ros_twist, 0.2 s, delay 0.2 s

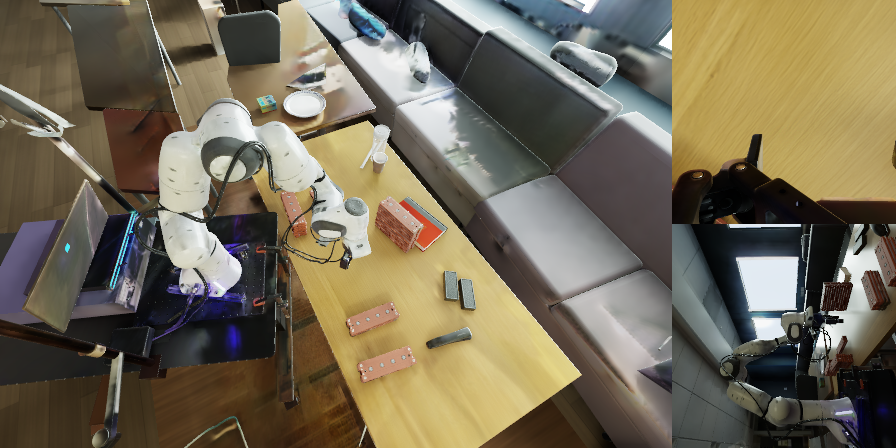R 493 24 116, 0 0 -100, 53 85 0, 89. Camera 379 -481 1173, 6 53 -84, 100 -10 1

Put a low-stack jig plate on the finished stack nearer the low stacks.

twist: {linear: {x: -0.033, y: 0.145, z: -0.015}, angular: {x: 0.02, y: -0.02, z: -0.37}}
gripper: {position: 0.089}
